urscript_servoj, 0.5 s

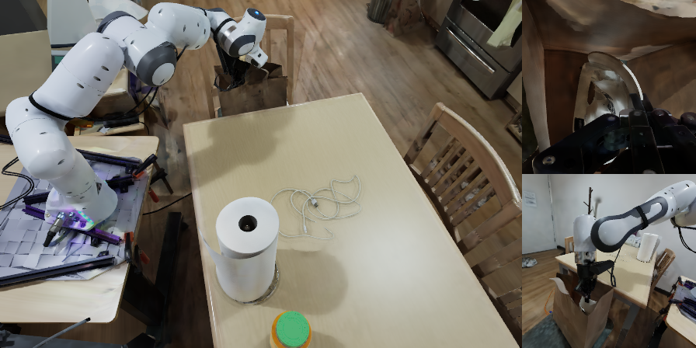R joints 36 57 18 -71 1 119 29, 433 576 12, -29 9 -95, -29 94 18, 3. Camera 551 -534 938, -1 57 -82, 100 0 -1
servoj([0.6302, 0.9923, 0.3133, -1.2374, 0.0202, 2.0802, 0.5033])
rq_move(247)

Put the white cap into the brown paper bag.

servoj([0.6433, 1.0468, 0.3045, -1.1820, 0.0144, 2.0858, 0.5053])
rq_move(255)
